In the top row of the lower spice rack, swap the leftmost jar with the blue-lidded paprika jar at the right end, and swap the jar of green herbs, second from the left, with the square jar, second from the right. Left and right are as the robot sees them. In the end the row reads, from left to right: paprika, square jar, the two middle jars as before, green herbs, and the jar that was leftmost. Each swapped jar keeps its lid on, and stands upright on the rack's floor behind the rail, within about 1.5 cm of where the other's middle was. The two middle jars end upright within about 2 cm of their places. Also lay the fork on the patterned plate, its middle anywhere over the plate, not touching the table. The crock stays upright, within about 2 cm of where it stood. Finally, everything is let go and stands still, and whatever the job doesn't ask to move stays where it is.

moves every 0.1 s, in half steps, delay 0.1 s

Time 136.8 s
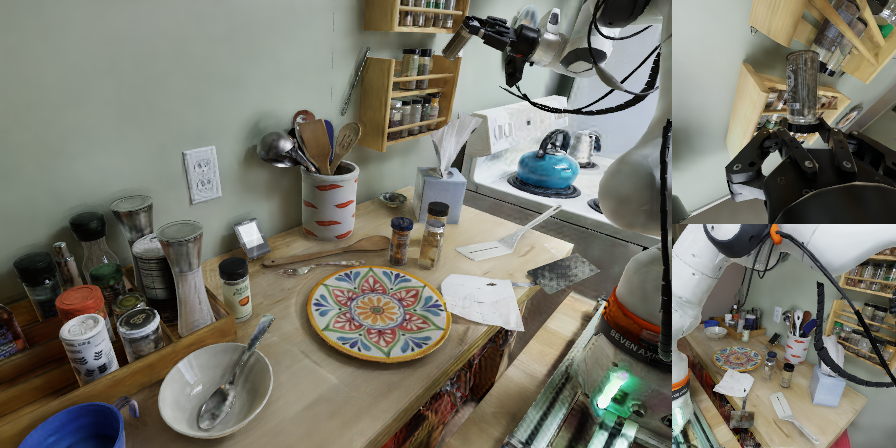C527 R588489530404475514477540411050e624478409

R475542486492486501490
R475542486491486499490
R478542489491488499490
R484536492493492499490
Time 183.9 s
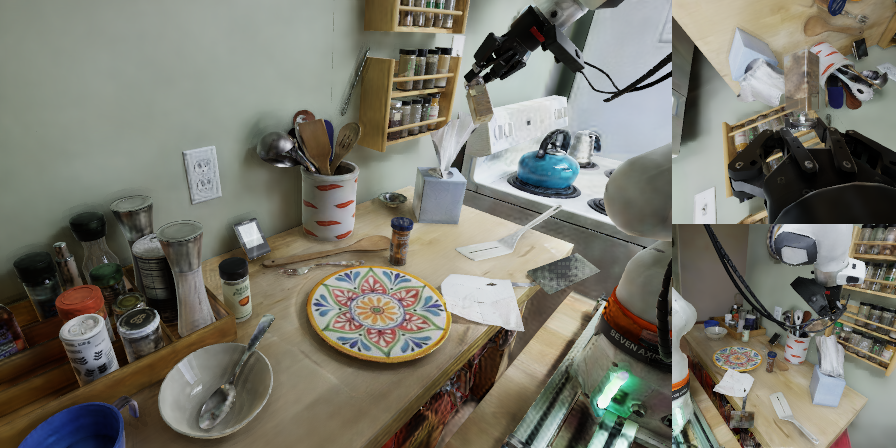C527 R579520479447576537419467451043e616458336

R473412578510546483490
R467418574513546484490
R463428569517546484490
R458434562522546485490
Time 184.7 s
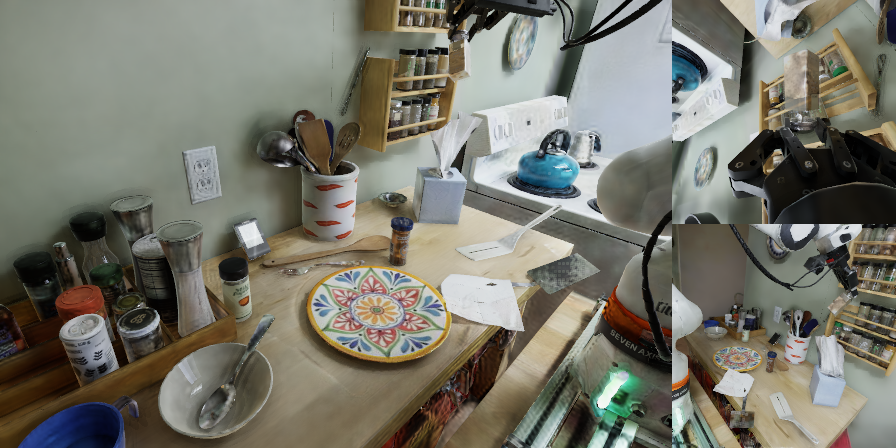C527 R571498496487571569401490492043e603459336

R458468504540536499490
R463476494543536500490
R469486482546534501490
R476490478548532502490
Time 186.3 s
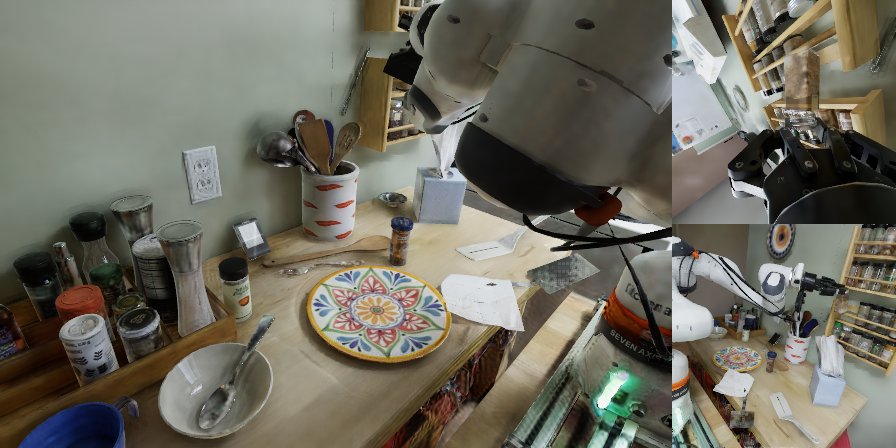C527 R554497495517500599408464515043e546507326

R484478498538498515490
R483478500536496513490
R484476498527496508490
R485474495520498507490
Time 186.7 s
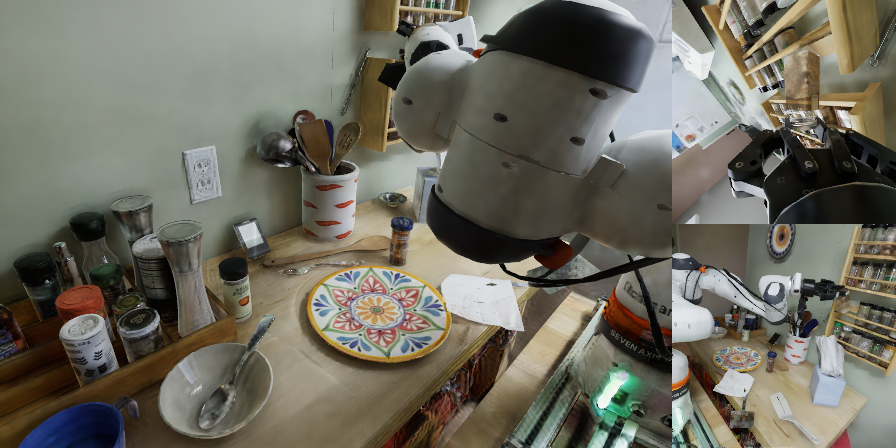C527 R553498496517488598410457510043e541519329

R484472493515498505490
R482470492511496506490
R483474494509496505490
R483474496509496505490
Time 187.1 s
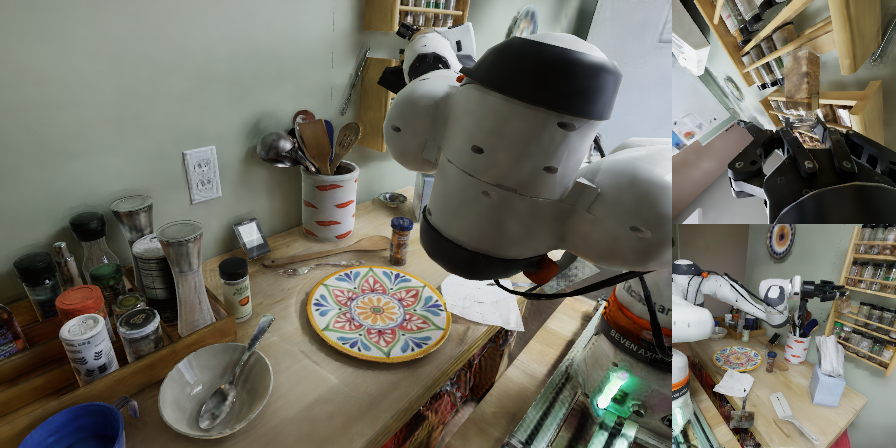C527 R553498496517484597410456508043e539524331

R486478497506498504490
R490484497
R496490500
R503494501
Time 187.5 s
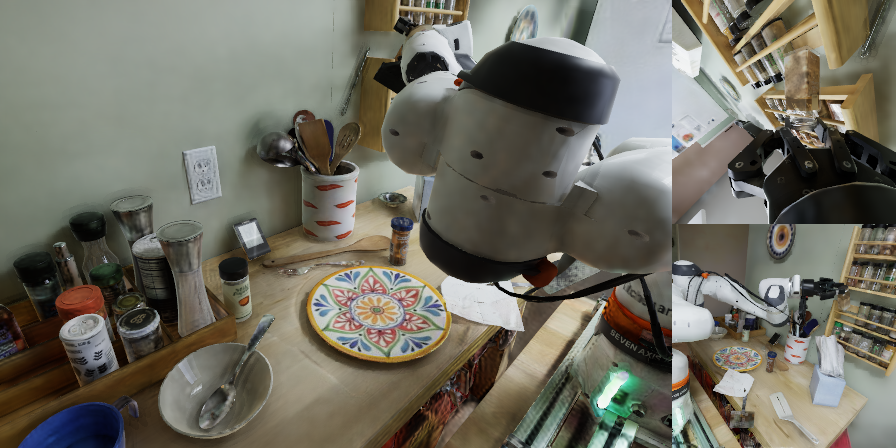C527 R551495495515481597412453505043e539525331

R505496502
R505498502
hold
hold
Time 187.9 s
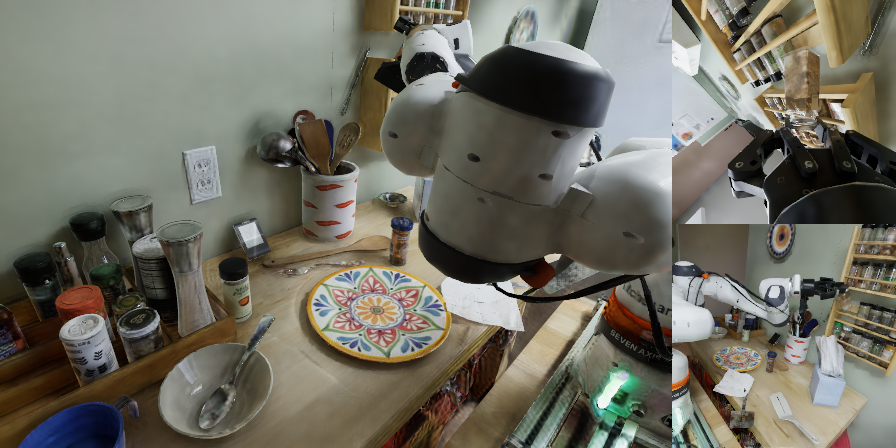C527 R551495495516481597411454505043e539526331

hold
hold
hold
hold
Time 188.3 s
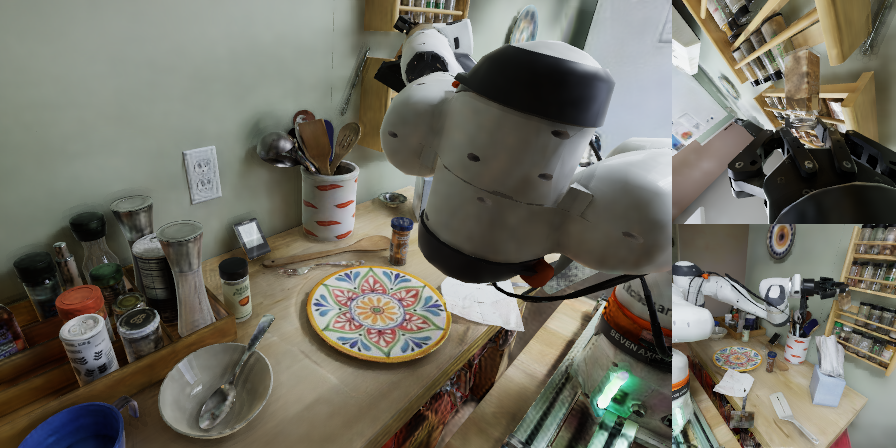C527 R551494495516481597411454505043e539526331

hold
R495502504502500504490
R493500509504500505490
R486504514506498504490
R482508520508498503490
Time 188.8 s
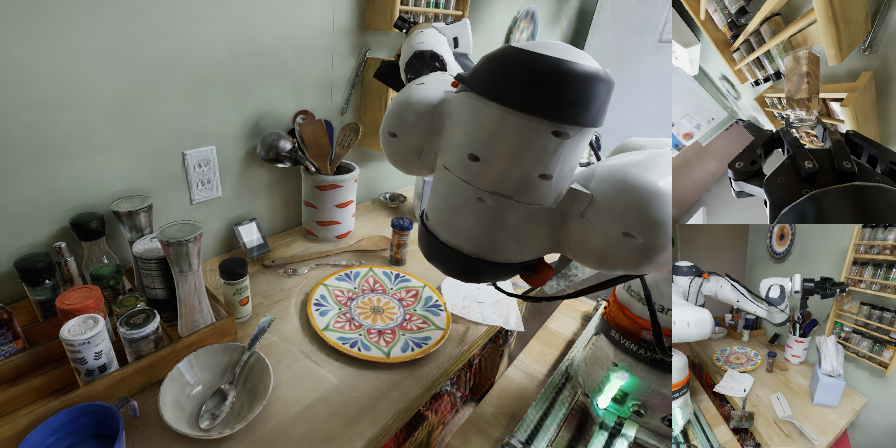C527 R551494496516481597412453505043e539526332

R484518524507498501490
R484526524505498502490
R485532521505498502490
R486532519504496500490
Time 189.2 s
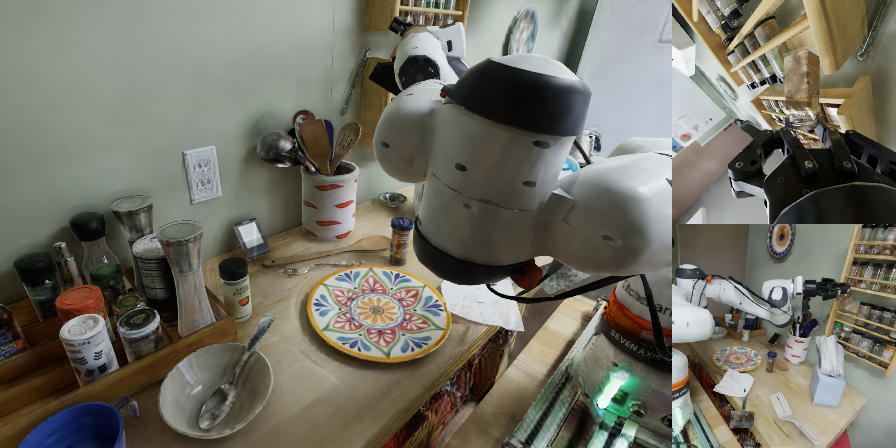C527 R549495498516479597412453504043e538529334

R485532517504494500490
R485532515506494500490
R485530515505490496490
R485528515502488495490e495496524
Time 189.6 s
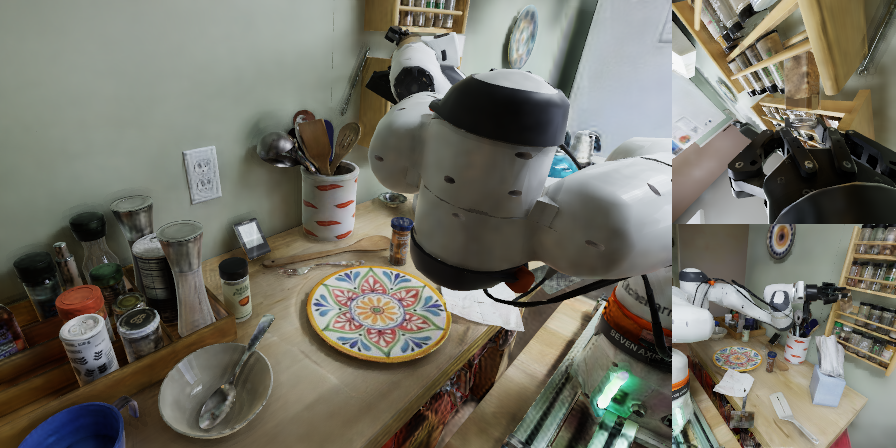C527 R547500501515479597411455504043e537532337

R485524515499488492490
R485520517494488490490
R483516518488488487490
R482516518485488489490
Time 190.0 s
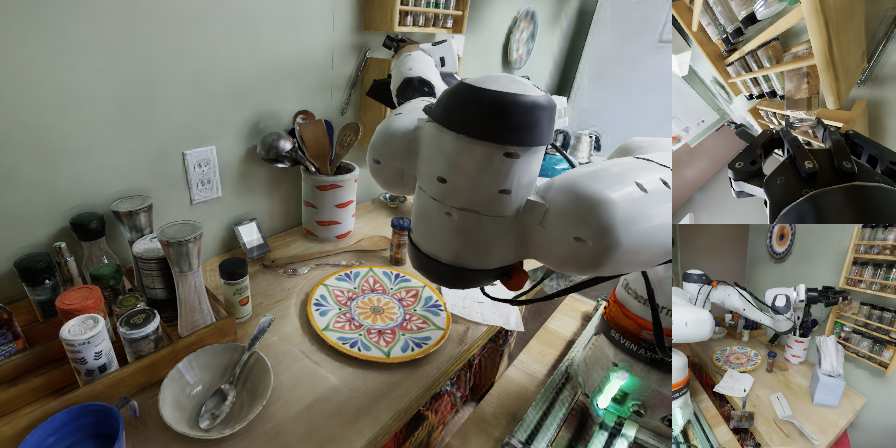C527 R546502502511478597409459502043e536532339

R482512518482488488490
R482508518480488489490
R483506518480488489490
R485506517480488489490
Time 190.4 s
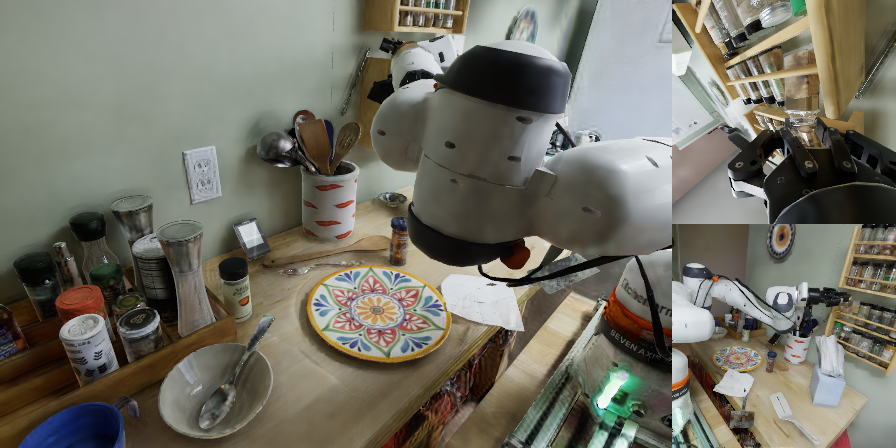C527 R544504505508485599406467502043e537523340

R485506517480488489490
R485506517480490489490
R483508518480490489490
R486508519478490489490
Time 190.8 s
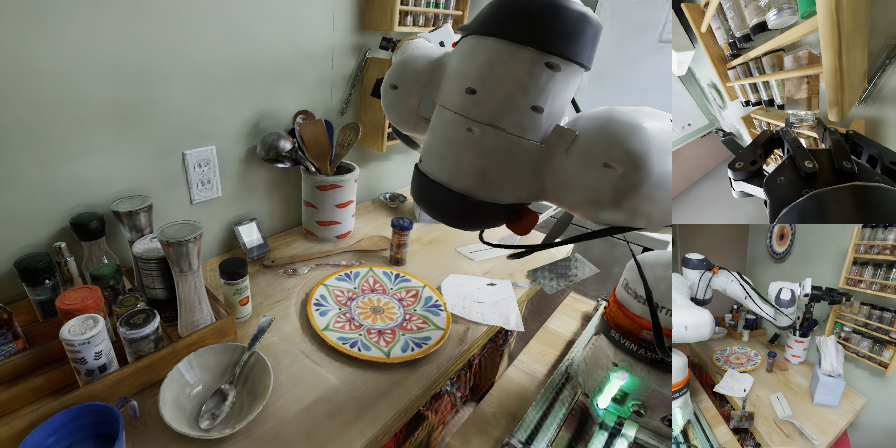C527 R543504507506491599404473503043e539515341

R487510521478490489490
R489510522477492490490
R492510523476494488490
R490510523476494488490
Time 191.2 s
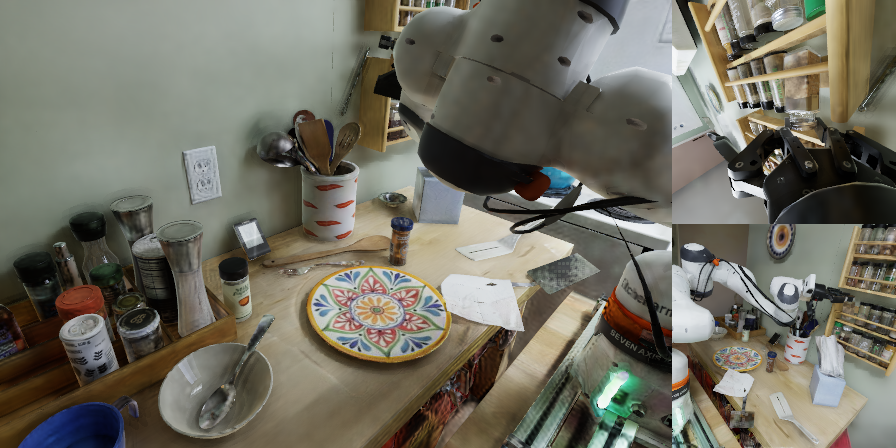C527 R543504509504499600402480504043e543505343

R490512523476494488490
R490512523478494489490
R490514523478494489490
R488514524478492489490
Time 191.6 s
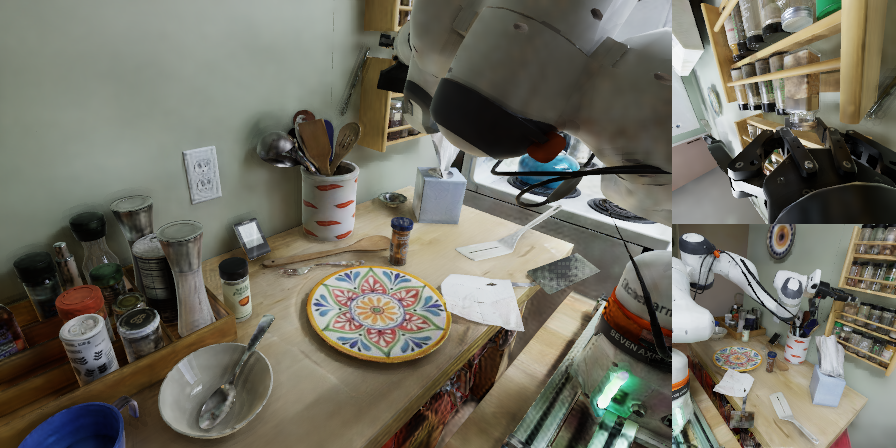C527 R544504512505507600401487506043e546498344

R488514524478492488490
R488512524478492488490
R488510518482494492490
R490512517484494493490
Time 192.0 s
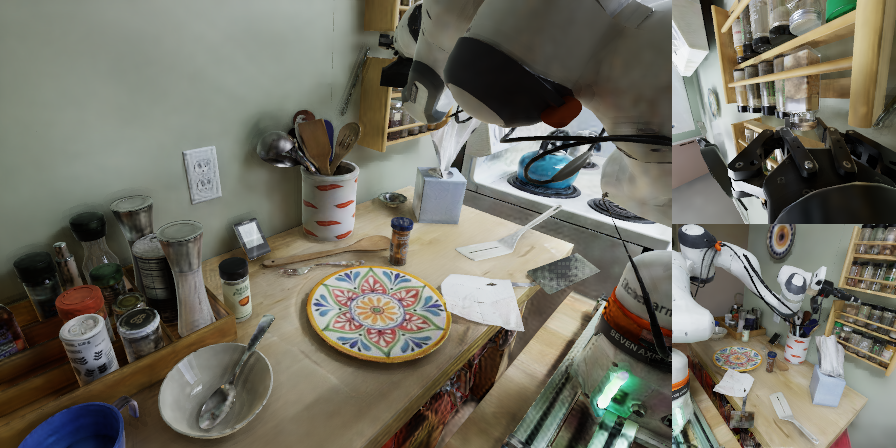C527 R544505515506514599400494507043e550491347

R492514516484494493490
R493516516486494493490
R495516513490494496490
R497514510491496499490
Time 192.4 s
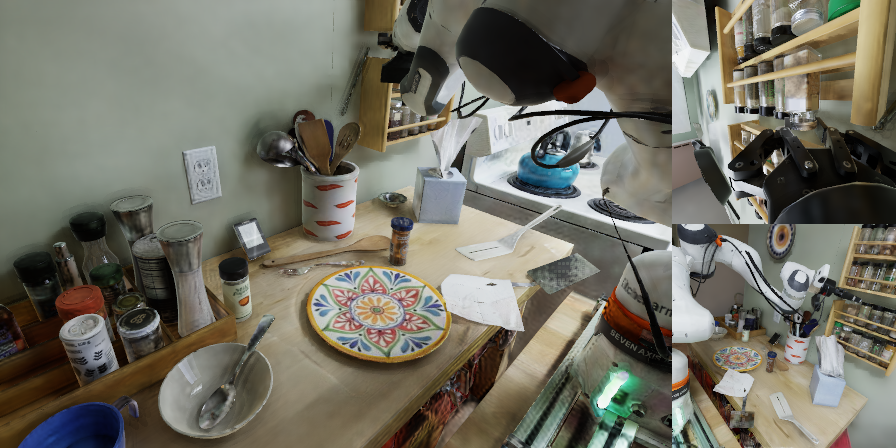C527 R543505517505519598400498506043e553487348

R497516508493496499490
R497516508493496499490
R499516507494496500490
R499514507
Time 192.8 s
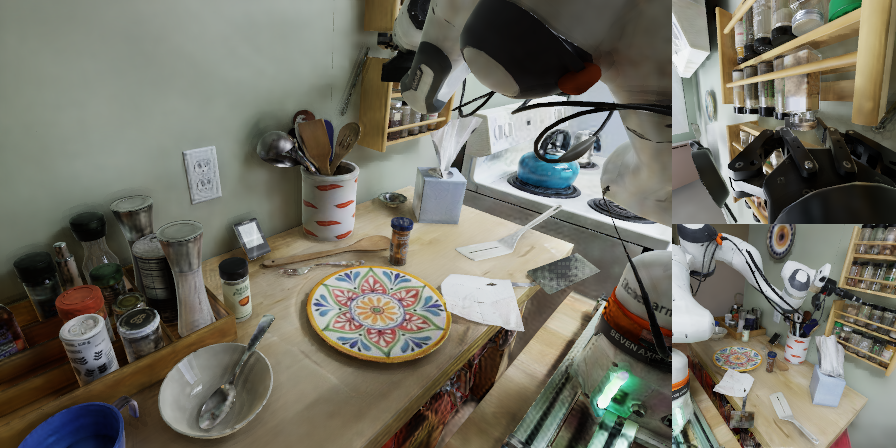C527 R543505517505520598400498505043e554486349

R498510505
R497510503
R499510503
R500510500
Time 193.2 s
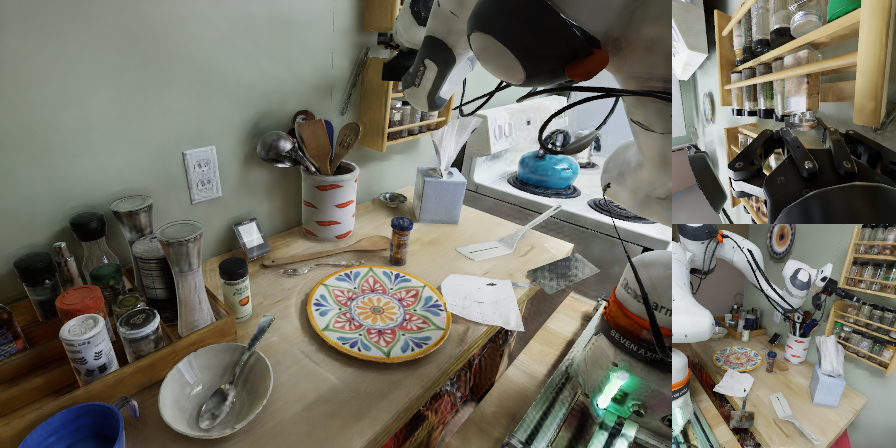C527 R543506518503522597400498504043e555484350

R502508499
R502504499
hold
hold
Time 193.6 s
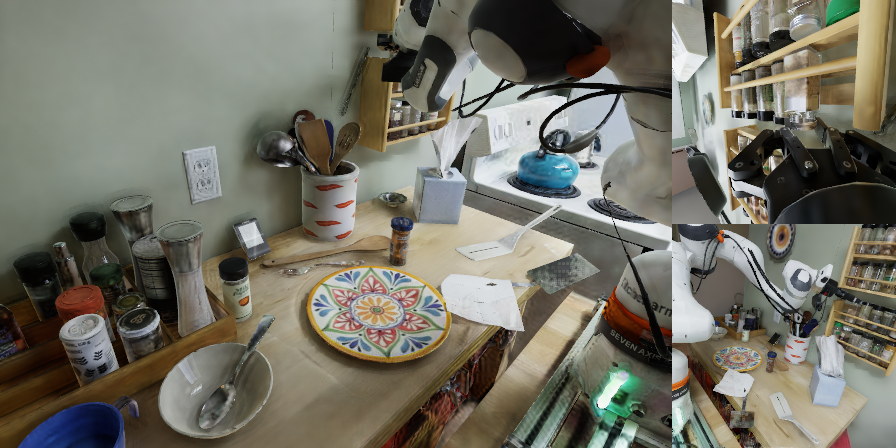C527 R543507518503523597400498504043e556483350

R501502497
R498502496
R498502496502500499514
R498502496502500499513
R498502496502500499513
R498500494502500499508
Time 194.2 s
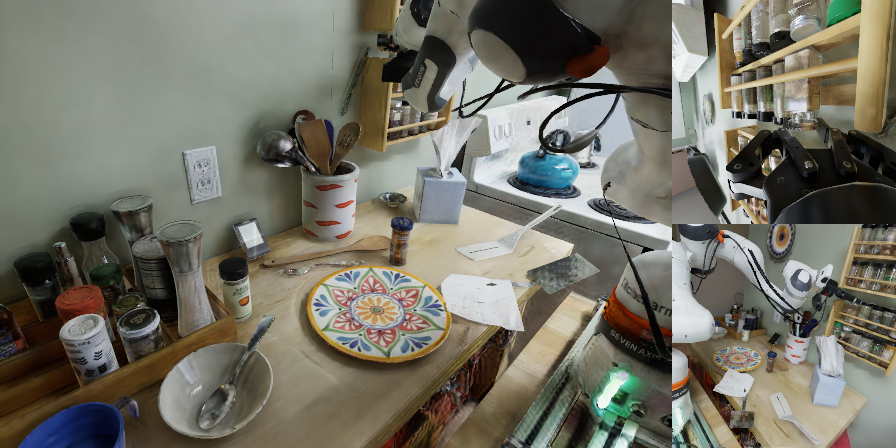C527 R543507518504523597400498504052e556483350

R490494491
R487492490
R487492490
R490492491
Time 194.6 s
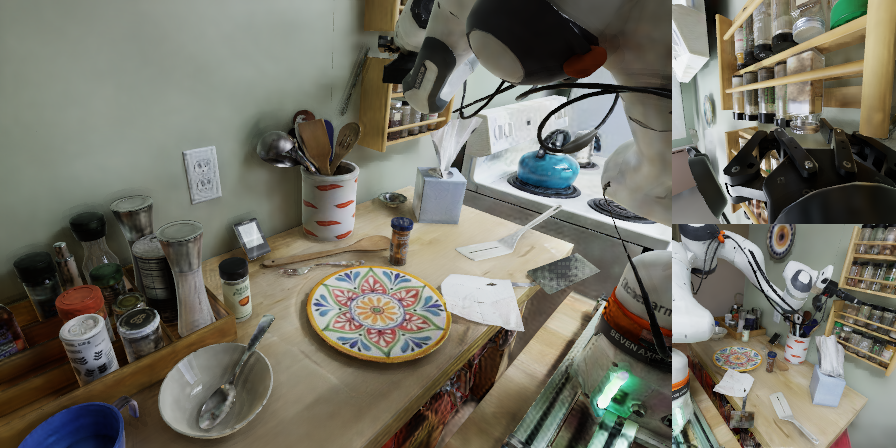C527 R543508518503523597400498504056e555484351

R495494493
R502494495
R506494498
R508492482
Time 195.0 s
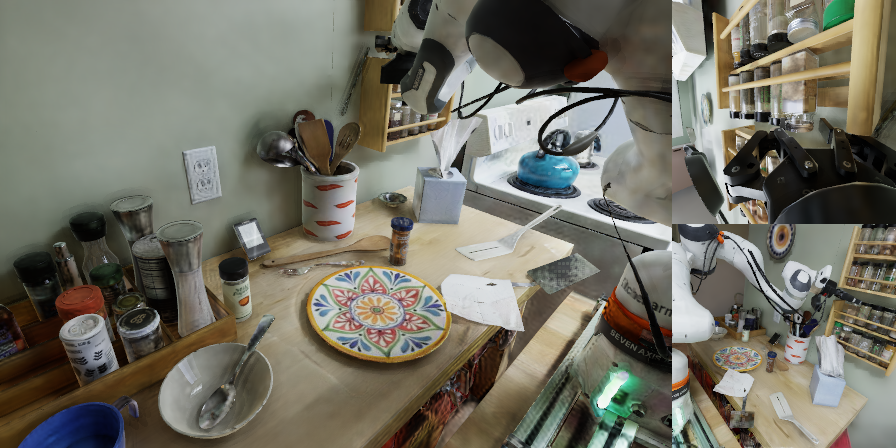C527 R542507517503522597400499503056e555484349

R505492464
R502492441
R499492425
R500494416
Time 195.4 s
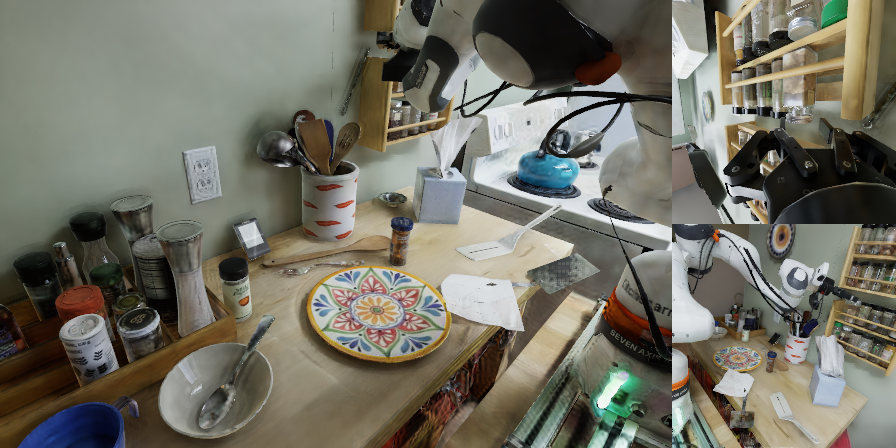C527 R542505513502521598400498503056e556484345

R504498414
R509504432488504498500
R511510452481504497500
R512514471474500494500
